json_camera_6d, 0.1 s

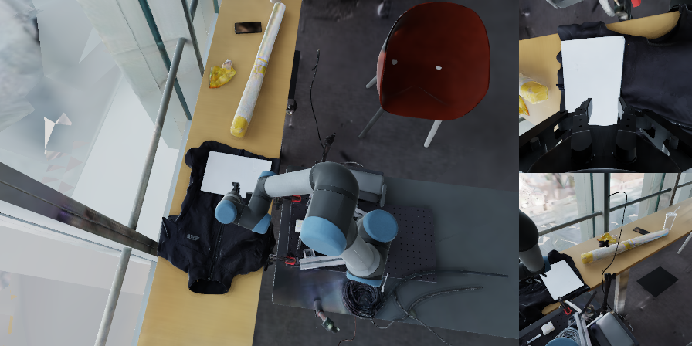R -96 90 1452, 7 -16 98, -9 98 17, 40. Camera 1513, 0 -34 -94
{"arm": {"position": [-0.096, 0.090, 1.452], "rotation": [0.993, 0.104, -0.055, -0.093, 0.982, 0.167], "gripper": 0.040}}

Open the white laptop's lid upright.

{"arm": {"position": [-0.114, 0.089, 1.490], "rotation": [0.985, 0.160, -0.058, -0.147, 0.972, 0.184], "gripper": 0.040}}
